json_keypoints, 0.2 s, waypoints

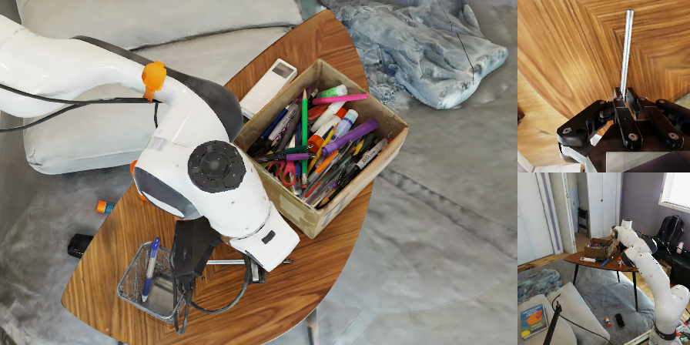R 760 -169 21, 19 -1 -98, 6 100 0, 9. Camera 726 -559 1106, 3 45 -89, 100 -6 0
{"arm": {"points": [737.6, -167.8, 139.4, 759.0, -183.1, 21.4, 760.6, -154.3, 21.5]}}

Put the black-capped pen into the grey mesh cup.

{"arm": {"points": [718.0, -164.7, 212.8, 754.5, -163.2, 98.0, 752.9, -143.2, 99.6]}}
